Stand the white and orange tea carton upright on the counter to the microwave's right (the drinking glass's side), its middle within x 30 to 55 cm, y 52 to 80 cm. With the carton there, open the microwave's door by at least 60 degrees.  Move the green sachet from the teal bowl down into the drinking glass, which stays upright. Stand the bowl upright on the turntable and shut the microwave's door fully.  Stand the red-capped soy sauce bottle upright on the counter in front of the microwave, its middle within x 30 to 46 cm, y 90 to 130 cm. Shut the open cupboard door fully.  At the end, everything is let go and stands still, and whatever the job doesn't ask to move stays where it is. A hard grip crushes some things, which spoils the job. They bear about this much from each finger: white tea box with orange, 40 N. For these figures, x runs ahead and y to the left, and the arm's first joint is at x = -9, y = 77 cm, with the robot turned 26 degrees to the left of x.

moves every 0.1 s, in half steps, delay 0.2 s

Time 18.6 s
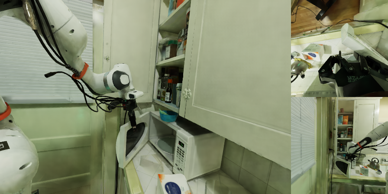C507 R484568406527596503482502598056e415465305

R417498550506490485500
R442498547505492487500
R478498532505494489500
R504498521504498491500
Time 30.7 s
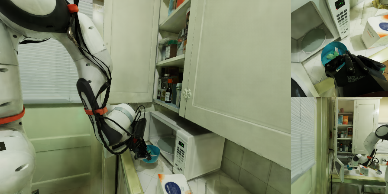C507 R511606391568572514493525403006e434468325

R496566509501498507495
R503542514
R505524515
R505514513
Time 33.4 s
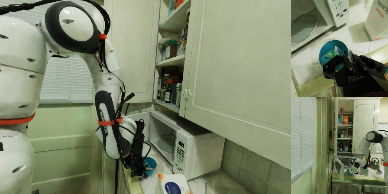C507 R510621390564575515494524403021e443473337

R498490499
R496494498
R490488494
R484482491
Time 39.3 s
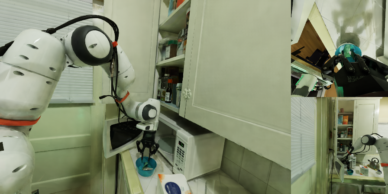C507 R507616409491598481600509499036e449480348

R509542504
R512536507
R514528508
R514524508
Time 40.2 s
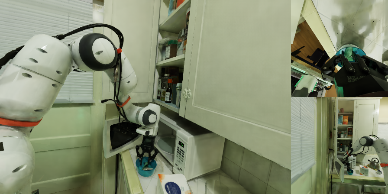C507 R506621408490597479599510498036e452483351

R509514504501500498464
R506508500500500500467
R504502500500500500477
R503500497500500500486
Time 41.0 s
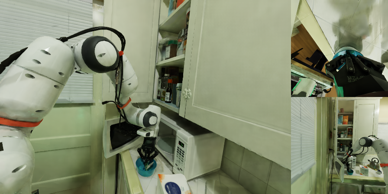C507 R508624409491598481600509497001e452484352

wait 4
R497494497
R497488497
R495472496
R495458496
R490438494
R486422488
R473402476
R462390465
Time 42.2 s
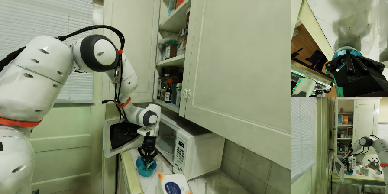C507 R509620409492598482600508497001e451482350

R461398464
R462412465
R468440472
R477460477495498502499
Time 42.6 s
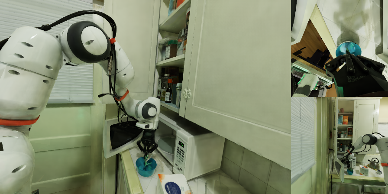C507 R506608407492598483600508497001e447477344

R483476482495498502499
R486480486493498501499
R489480489495498502499
R491480490495498502499
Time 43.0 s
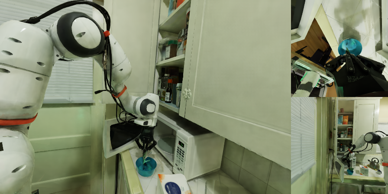C507 R504606405491598483600508497001e444475341

R492480492
R497484497
R501490498
R503496499
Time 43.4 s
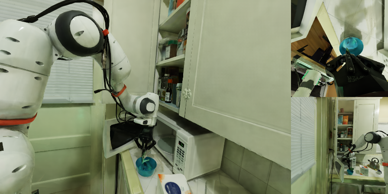C507 R502604404490598481600510497001e444474340

hold
R504504500
R504504500
R504504500
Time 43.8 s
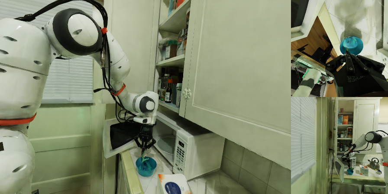C507 R503603404491598481600509498001e443474340

R504504502
R502504501
R501504503
R501504503
R501504503
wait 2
R503500503
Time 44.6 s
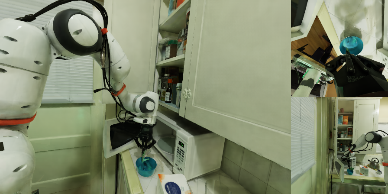C507 R502604404490598481600509498001e443474340

hold
hold
hold
hold
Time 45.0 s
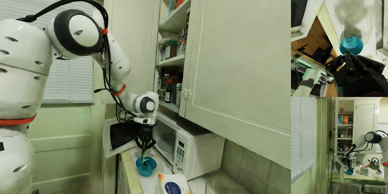C507 R503604404491598481600509498001e443474340

hold
R511486489508496501499
R521474476519490501499
R547442448540482502499
R564416423560476501499
R576404389570482494499
R579400370573488485499
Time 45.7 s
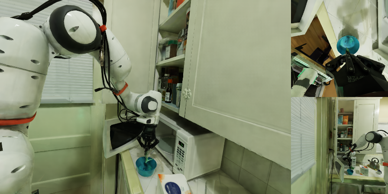C507 R510599401490599492599510506001e442472334

R575412360571504475499
R571426360566516471499
R568442361558532470499
R571452360551544471499
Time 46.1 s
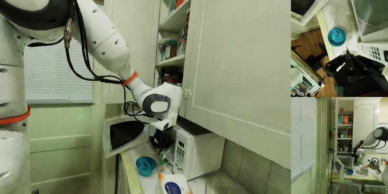C507 R527586381498596526600500509001e435467319

R571460365547556476499
R572466367544564483499
R570472373542568492499
R569476375542572498499
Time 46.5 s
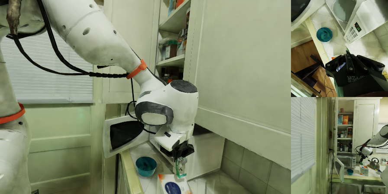C507 R540580361518586547598490481001e429466309

R569480379540572502499
R570482384539572505499
R559484405531558504499
R548490427523546503499
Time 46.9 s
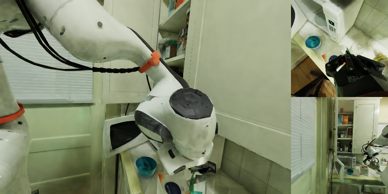C507 R551576343536575555584499446001e429466305

R530496458513528501499
R518500477506516500499
R510502487504510502499
R506502490502508501499
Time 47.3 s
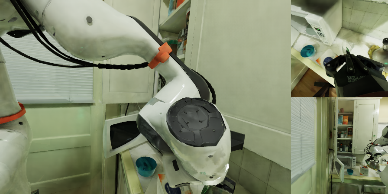C507 R556575335544571555575506434001e430466304

R505502489502508501499
R504502491502508501499
R504500491502506501499
R501500492
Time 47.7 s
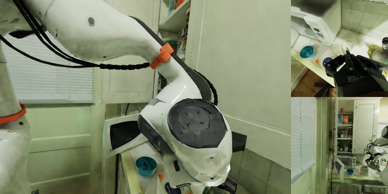C507 R556575335545571555574506433001e431466305

R502500496
hold
hold
hold
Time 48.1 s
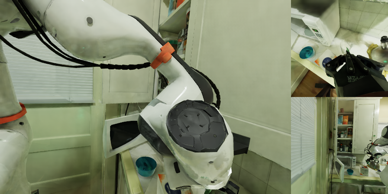C507 R557575334545570555572507431001e431466305

hold
hold
hold
hold
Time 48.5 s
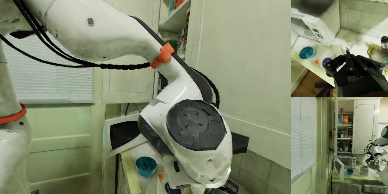C507 R557575334545571554572506431001e431466305

R509500510507504494499
R517498522513506490499
R539498546525512480499
R557500567536516471499
R570500583542516467499
R577502586543516464499
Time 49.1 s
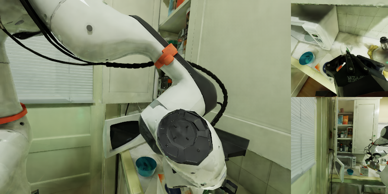C507 R560574339555560558566511426001e434467308

R576502572533512468499
R571502558523510475499
R559506541511504483499
R545510532505500489499
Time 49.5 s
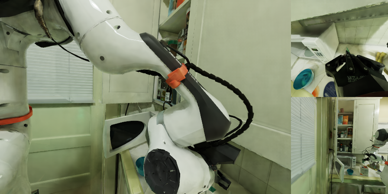C507 R570575351568539562561519423001e443469315

R530520521497496492499
R518530514494496493499
R511544509488494497499
R508554508483494499499
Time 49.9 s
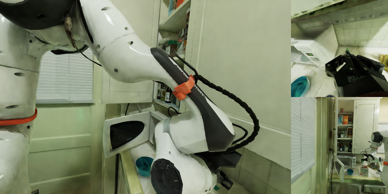C507 R575579354569537562560519422001e449471321

R508558508480492502499
R508562506475492503499
R508556506475494503499
R507550505478494502499
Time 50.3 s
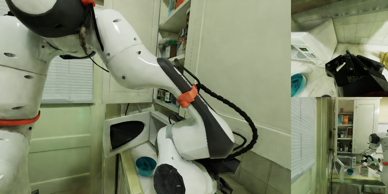C507 R575587354567543560560515422001e453474325

R507534505482494501499
R506522502486494498499
R506510502488494497499
R504502502491494496499
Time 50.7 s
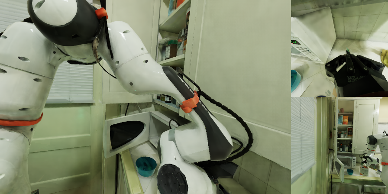C507 R575594354566549558561512421001e457476328

R501496503493496497499
R501496503493496497499
R499494502493496497499
R498494504493494497499
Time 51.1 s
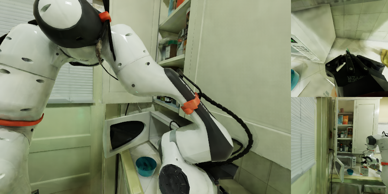C507 R576595354565550557561511421001e457477329

R498494504494496498514
R499494502496496498510
R497494501498496499509
R496496498
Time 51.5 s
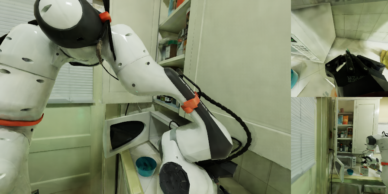C507 R576595355565550557562508422012e457477329

R497496497
R496496498
R498496499
R497496501
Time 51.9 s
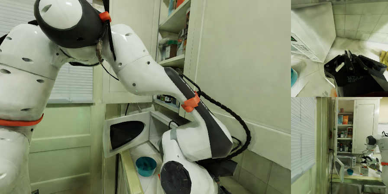C507 R576595354565551557563507422012e457477329

R497498501
hold
hold
hold
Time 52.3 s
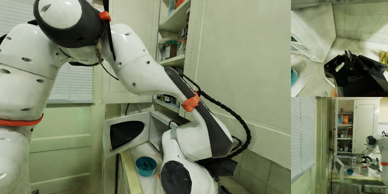C507 R576595354565551557563507422012e457477329

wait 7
R493488495
R487478488
R468456478498496499500
R453438468496494500500
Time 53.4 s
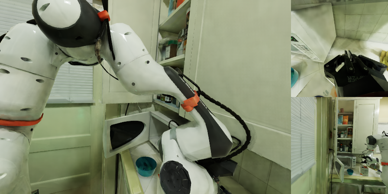C507 R575594354564551557563508423012e455475328

R432444470486478503508
R415454476474466505508
R405472485465452505513
R402484492458444507507
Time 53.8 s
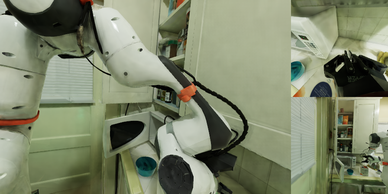C507 R567588351557555561571505430020e449471321

R406494498456440506509
R414496499455438503500
R422500505454436501500
R426500513457434500500
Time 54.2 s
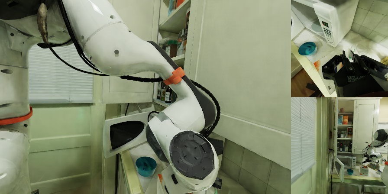C507 R552587351533570563590497457030e440468314

R431502521460432498500
R434502525460432498500
R439504527460432497500
R442504530460430497500
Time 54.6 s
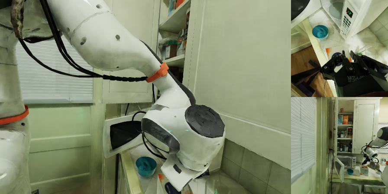C507 R539588352510584553599492494030e436467311

R445506534461430495500
R451506536461430495500
R456506538462430493500
R459506542462430493500
